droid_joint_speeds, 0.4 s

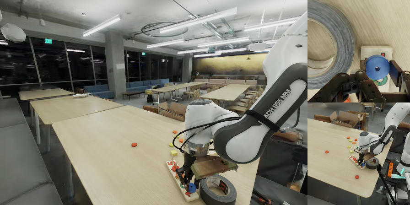R joints 6 -6 21 -154 1 150 55, 371 184 47, 0 0 -100, 49 87 0, 36. Camera 201 562 488, 68 -69 -25, -71 -70 -1

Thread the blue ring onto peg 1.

[0.00, 0.02, 0.00, 0.00, -0.02, 0.02, 0.01, 1.00]
